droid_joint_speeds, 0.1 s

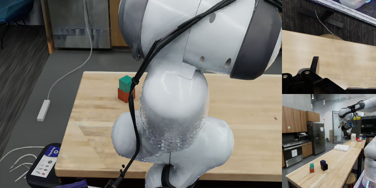R joints 1 -35 -16 -132 -5 79 -28, 270 -92 379, -34 13 -93, -26 94 22, 88. Camera -549 -15 844, 80 12 -58, 15 -99 0

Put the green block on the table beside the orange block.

[0.14, 0.14, 0.10, -0.06, 0.08, 0.28, -0.01, 0.01]
